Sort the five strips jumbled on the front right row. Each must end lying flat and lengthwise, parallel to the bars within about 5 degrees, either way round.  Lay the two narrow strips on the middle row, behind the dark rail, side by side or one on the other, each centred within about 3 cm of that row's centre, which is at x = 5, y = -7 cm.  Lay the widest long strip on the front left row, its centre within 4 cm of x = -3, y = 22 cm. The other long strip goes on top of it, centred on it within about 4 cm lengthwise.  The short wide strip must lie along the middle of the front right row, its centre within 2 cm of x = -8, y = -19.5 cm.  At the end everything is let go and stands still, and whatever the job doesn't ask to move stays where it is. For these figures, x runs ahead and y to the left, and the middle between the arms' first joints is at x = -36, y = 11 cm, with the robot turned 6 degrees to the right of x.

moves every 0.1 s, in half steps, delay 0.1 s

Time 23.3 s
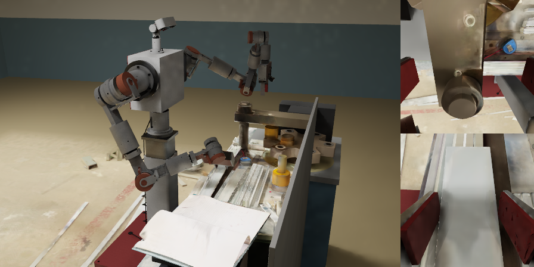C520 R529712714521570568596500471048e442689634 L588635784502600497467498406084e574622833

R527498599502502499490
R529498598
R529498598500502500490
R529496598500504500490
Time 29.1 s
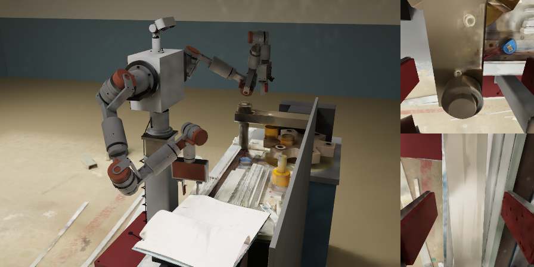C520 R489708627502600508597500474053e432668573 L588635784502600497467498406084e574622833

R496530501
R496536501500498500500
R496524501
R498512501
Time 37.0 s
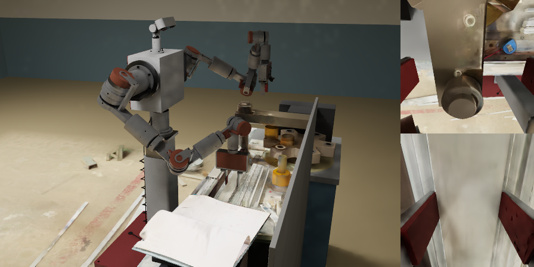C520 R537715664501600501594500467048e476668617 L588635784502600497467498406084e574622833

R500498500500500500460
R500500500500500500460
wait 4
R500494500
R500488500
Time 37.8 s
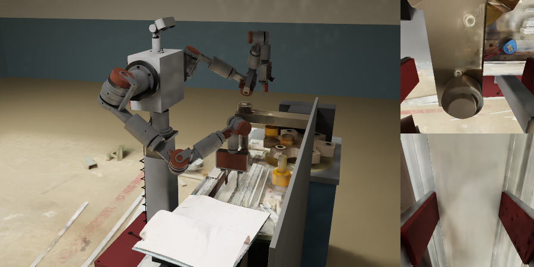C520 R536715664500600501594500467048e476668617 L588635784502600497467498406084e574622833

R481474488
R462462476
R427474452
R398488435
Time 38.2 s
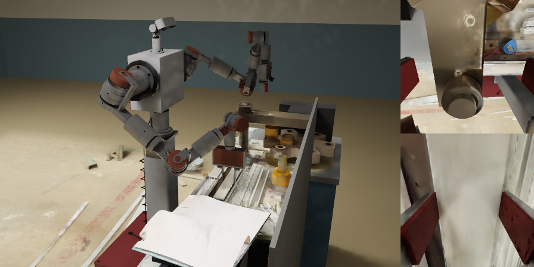C520 R528708658501600500595499467048e471670611 L588635784502600497467498406084e574622833

R384500425
R386504424
R395512431
R403520437
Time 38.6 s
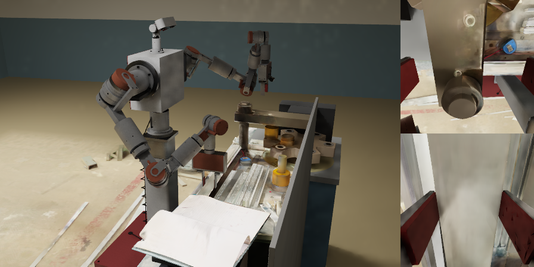C520 R505709643501600500595499467048e454676598 L588635784502600497467498406084e574622833

R439530460
R474534482
R494520496
R497508499
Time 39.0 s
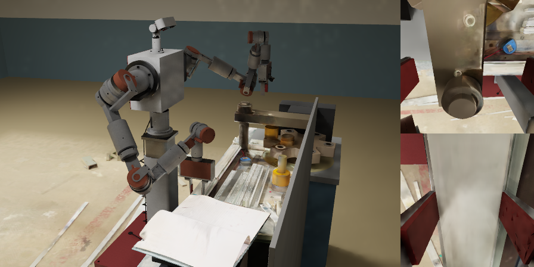C520 R496714638500600500594500467048e442678592 L588635784502600497467498406084e574622833

hold
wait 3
R500502500
R500506500
R500504500500502500514
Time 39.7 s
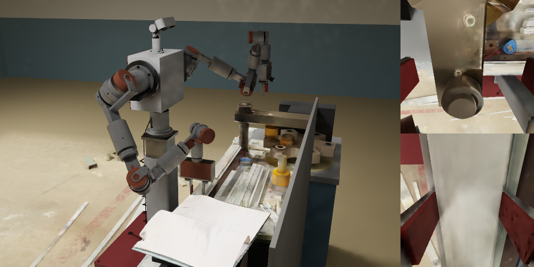C520 R496715639501600500594499467048e442678592 L588635784502600497467498406084e574622833

R500500500500502500512
R500500500500500500507
hold
hold
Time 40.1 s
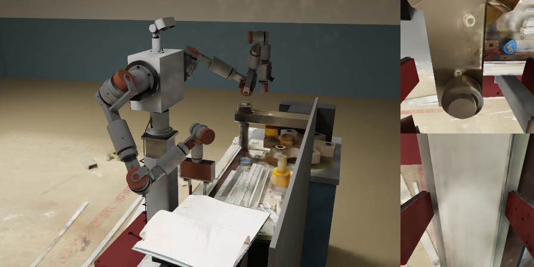C520 R496715638501600500594499467060e442678592 L588635784502600497467498406084e574622833

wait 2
R500492500
R500486500
R501464496500500500524
R499444492500500500524
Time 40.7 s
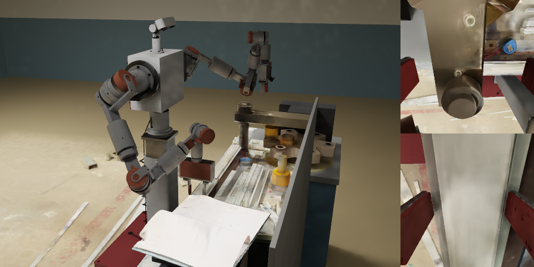C520 R495712638500600500594500466075e443677592 L588635784502600497467498406084e574622833

R496448484500500500508
R495456474
R497474480
R499488490
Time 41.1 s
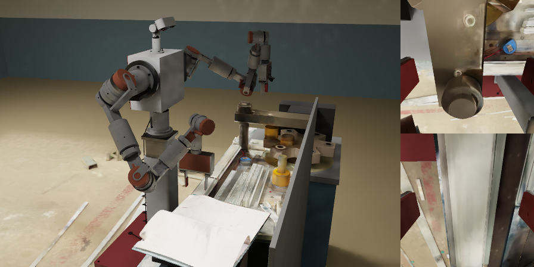C520 R495702634500600501594500466084e447675590 L588635784502600497467498406084e574622833

R499496496
Re500494487
Re500494489
hold
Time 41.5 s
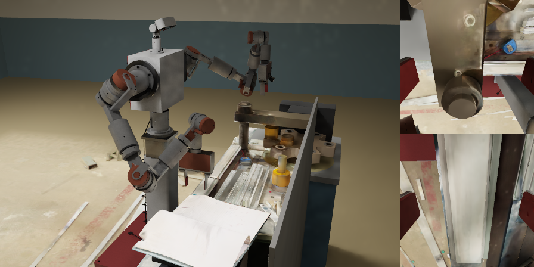C520 R495702633500600500594500466084e447674589 L588635784502600497467498406084e574622833

hold
hold
hold
hold
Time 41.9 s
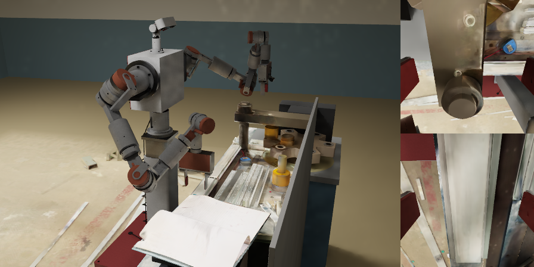C520 R495702633500600500594500466084e447674589 L588635784502600497467498406084e574622833

hold
hold
hold
hold
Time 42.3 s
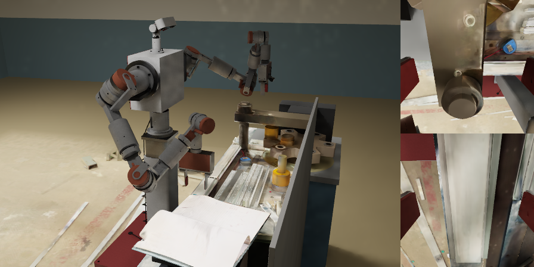C520 R495702633500600500594500466084e447674589 L588635784502600497467498406084e574622833

hold
hold
hold
hold
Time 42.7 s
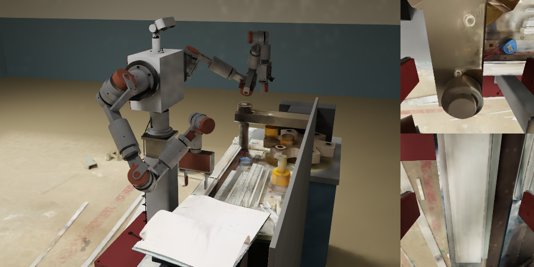C520 R495702633500600500594500466084e447674589 L588635784502600497467498406084e574622833

done
